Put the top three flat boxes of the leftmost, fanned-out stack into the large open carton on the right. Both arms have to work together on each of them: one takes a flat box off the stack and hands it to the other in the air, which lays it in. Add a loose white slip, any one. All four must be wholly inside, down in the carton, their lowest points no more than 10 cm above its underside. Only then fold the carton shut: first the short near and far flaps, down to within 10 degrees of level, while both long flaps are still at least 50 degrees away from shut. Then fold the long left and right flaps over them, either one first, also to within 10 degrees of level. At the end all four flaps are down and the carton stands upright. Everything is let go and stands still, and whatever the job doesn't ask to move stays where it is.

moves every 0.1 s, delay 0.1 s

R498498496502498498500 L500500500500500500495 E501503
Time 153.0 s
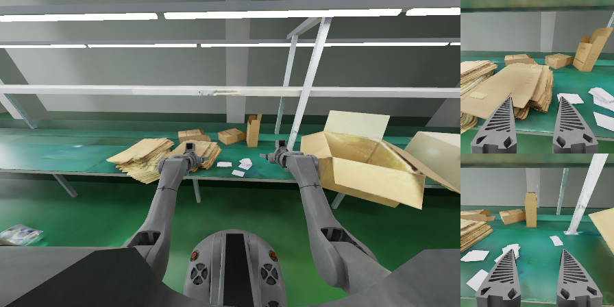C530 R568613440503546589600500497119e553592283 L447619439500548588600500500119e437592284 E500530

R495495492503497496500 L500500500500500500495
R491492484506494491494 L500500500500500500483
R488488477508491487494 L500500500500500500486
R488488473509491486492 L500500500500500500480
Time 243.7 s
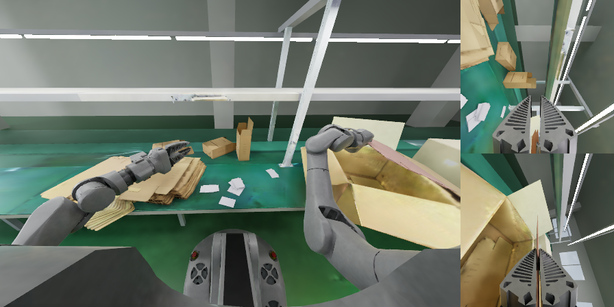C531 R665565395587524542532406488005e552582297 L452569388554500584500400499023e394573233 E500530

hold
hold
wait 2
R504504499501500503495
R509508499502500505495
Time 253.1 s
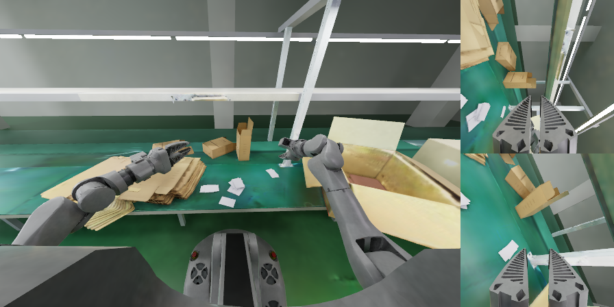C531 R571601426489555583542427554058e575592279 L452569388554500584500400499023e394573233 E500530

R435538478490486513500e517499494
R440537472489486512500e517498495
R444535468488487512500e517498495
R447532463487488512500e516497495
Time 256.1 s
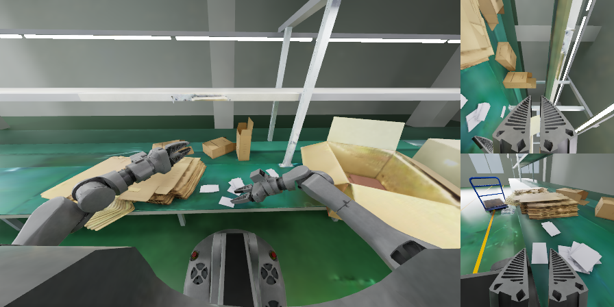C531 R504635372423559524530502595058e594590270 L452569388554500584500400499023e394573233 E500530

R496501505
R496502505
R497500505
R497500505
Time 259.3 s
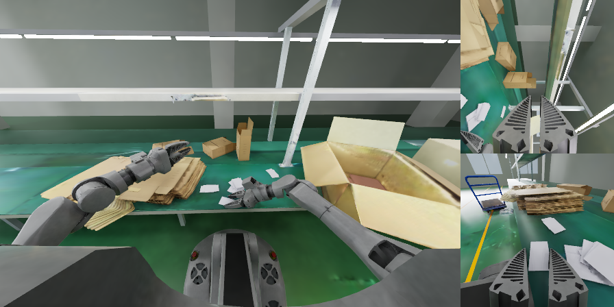C531 R495647375422558525532502595058e586592272 L452569388554500584500400499023e394573233 E500530

R500500500
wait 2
R500500501500500500495
hold
R500500500500500500495
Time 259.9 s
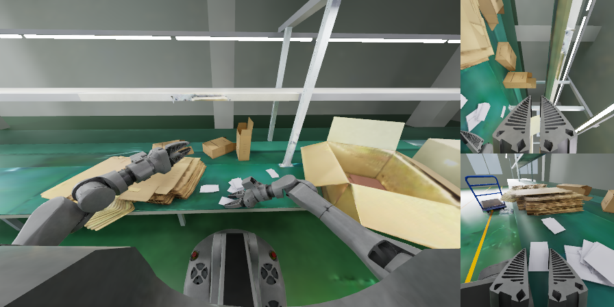C531 R495647375422558525532502595054e586592272 L452569388554500584500400499023e394573233 E500530

hold
R500500500500500500495
R500501500500500500495
R500501500500500500495
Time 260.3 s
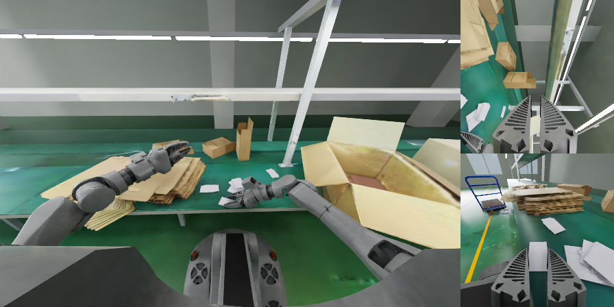C531 R495647375422558525532502595048e586592272 L452569388554500584500400499023e394573233 E500530

hold
R500501500500500500495
R500501500500500500495
R500501500500500500495
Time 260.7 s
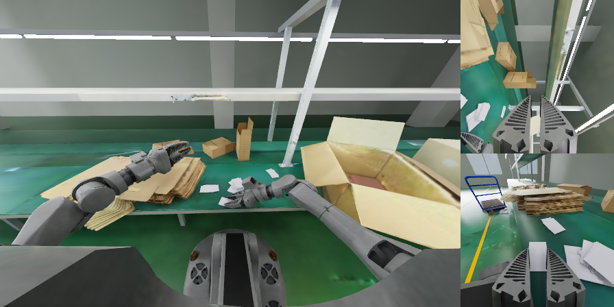C531 R495647375422558525532502595045e586592272 L452569388554499584500400499023e394573233 E500530

R500501500500500500508
R500493500
R500485500
R501470501
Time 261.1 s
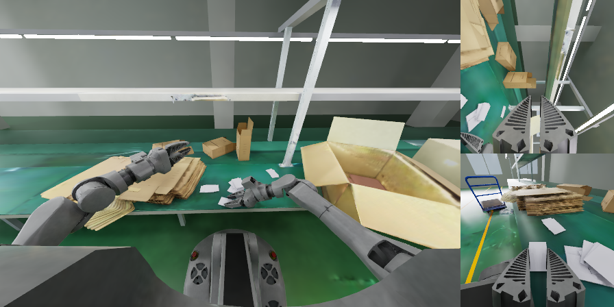C531 R495645375423558525532502595045e586592272 L452569388554499584500400499023e394573233 E500530

R501459501
R500471502
R500489502
R500496501
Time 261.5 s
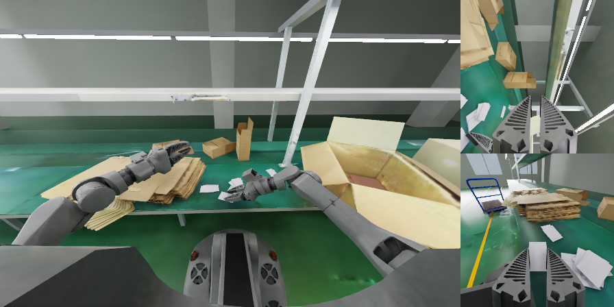C531 R496636374423558525532502595045e588591273 L452569388554499584500400499023e394573233 E500530

R499496501
R499496501
R499496501
R500497501
R500498501
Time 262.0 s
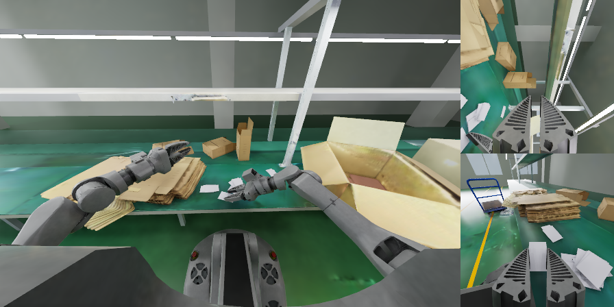C531 R495635374422558525532502595045e588591273 L452569388554499584500400499023e394573233 E500530

hold
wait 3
R505498503501502500500
R510497506501504500500
R520497508500507501500
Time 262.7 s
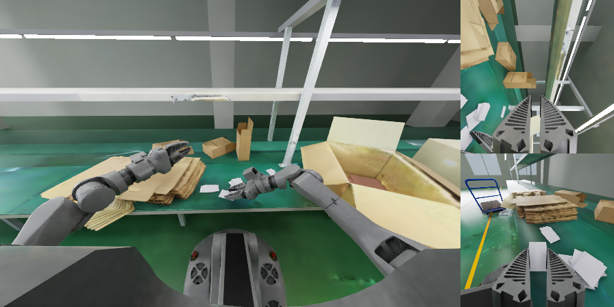C531 R497633377423557528534501594045e589591272 L452569388554499584500400499023e394573233 E500530

R527494511500511501500
R528495510500511501500
R527496508500511501500
R529495510500512501500
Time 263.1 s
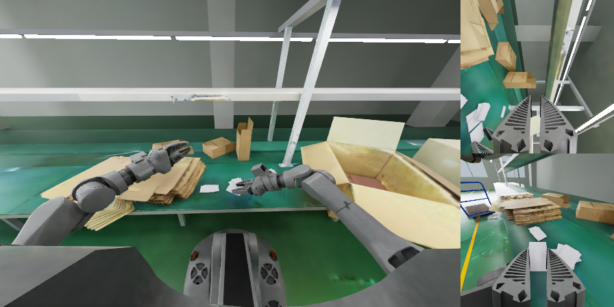C531 R510628383428555541549500587045e591592268 L452569388554499584500400499023e394573233 E500530

R527496509500511501500
R526495509500511502500
R527494510500511502500
R526495510500511501500
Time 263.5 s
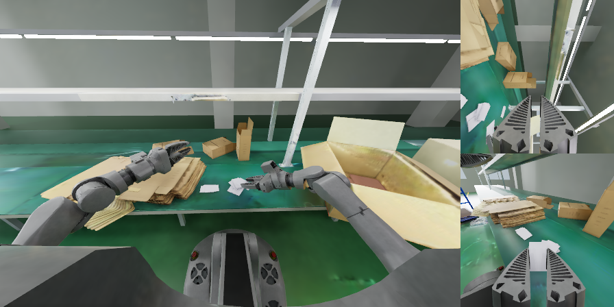C531 R522624389435553554563500577045e591593263 L452569388554500584500400499023e394573233 E500530

R526494511500511501500
R527493511500512502500
R527494511500512502500
R526494510500511502500
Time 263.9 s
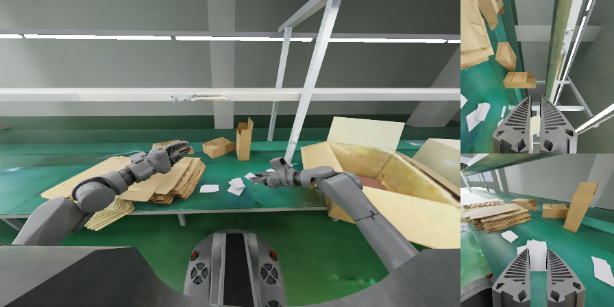C531 R535620395444551565576500565045e589594260 L452569388554500584500400499023e394573233 E500530

R527493511500511503500
R526493511500511503500
R527493510500511503500
R528492511500511503500
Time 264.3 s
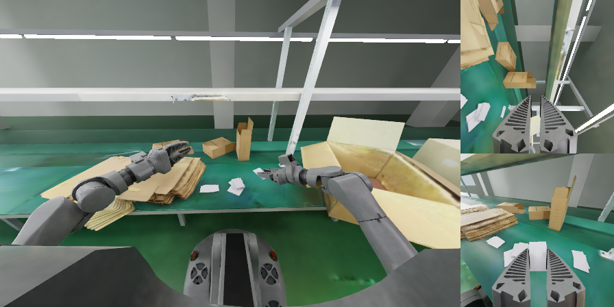C531 R548615401454549574585501552045e585595259 L452569388554499584500400499023e394573233 E500530

R527493510500511503500
R526492510500511503500
R527491510500510504500
R528489511500510504500
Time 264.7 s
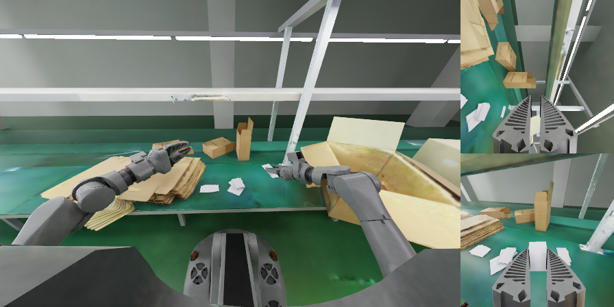C531 R560611405464547581592505538045e581597260 L452569388554499584500400499023e394573233 E500530

R529489511501511504500
R528489511501511505500
R528489510501510505500
R528489510501510505500
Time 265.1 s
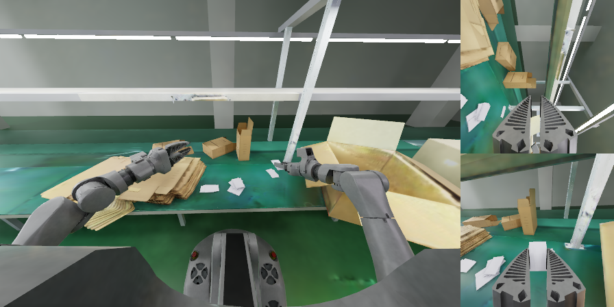C531 R573606410475544586597510523045e577597264 L452569388554500584500400499023e394573233 E500530

R529490510500510505500
R529490510500510506500
R530489510501510506500
R529490509501510506500
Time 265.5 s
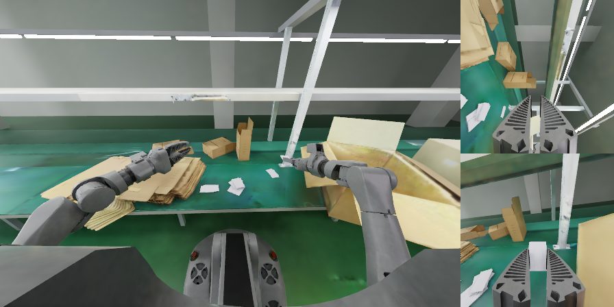C531 R587601414485542590598517509045e573596269 L452569388554500584500400499023e394573233 E500530

R529490510500510505500
R528490510500510505500e496495517
R530489510501510506500e497494517
R531490509500510506500
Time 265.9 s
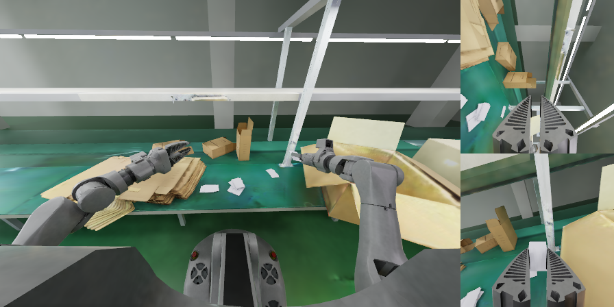C531 R600596417496540592597524494045e570594276 L452569388554500584500400499023e394573233 E500530

R529490510500510506500
R528489511501510505500
R529490510501510505500
R531490510500510505500
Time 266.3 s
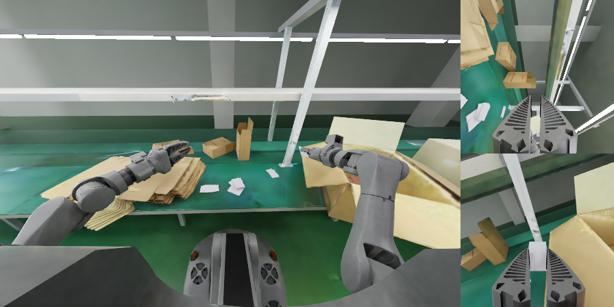C531 R613592421506539592593531481045e567591284 L452569388554500584500400499023e394573233 E500530

R531490510500510505500
R531489510501510505500
R530489510501510506500
R530489511500510506500
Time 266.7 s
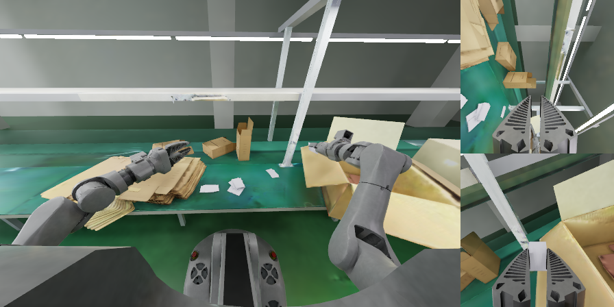C531 R627587424516539591587538468045e565585294 L452569388554500584500400499023e394573233 E500530

R530489511500510505500e501484521
R530488511501510505500e503484519
R533486510501510505500
R532485511501510505500
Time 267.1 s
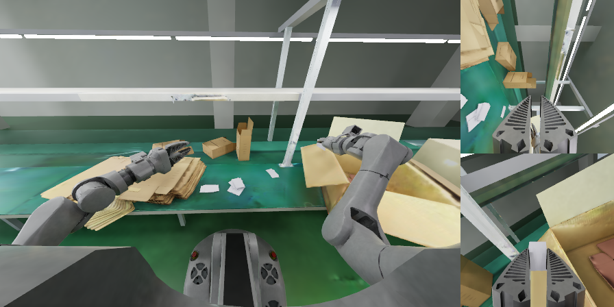C531 R640583427526541587578544456045e565578302 L452569388554500584500400499023e394573233 E500530

R531486512502511505500
R531488510501510504500
R529489509500509504500
R530492506500507502500
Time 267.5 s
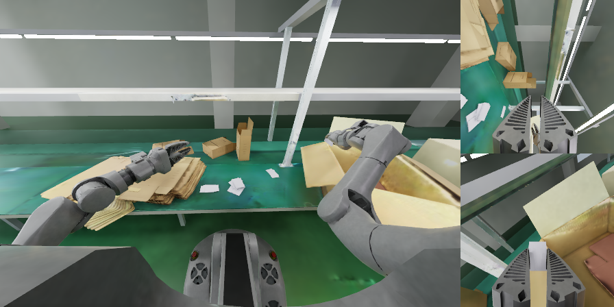C531 R652579431535543583568550446045e566570310 L452569388554500584500400499023e394573233 E500530

R529495504499506501500e513487509
R529502499497504499500
R526503498497502498500
R523508495496500497500
